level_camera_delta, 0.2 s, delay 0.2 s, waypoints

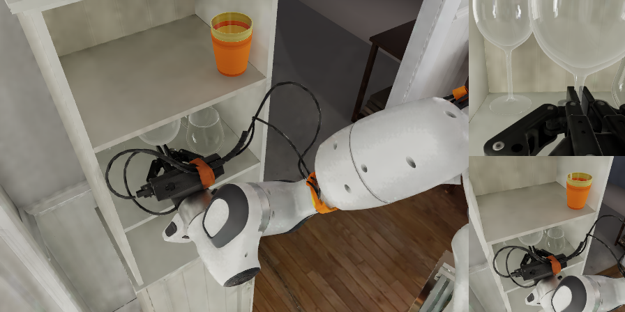R -157 653 609, -50 0 87, 87 0 50, 9. Camera 981, 0 74 67, 100 0 0

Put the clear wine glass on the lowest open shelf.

R507496488500499500491
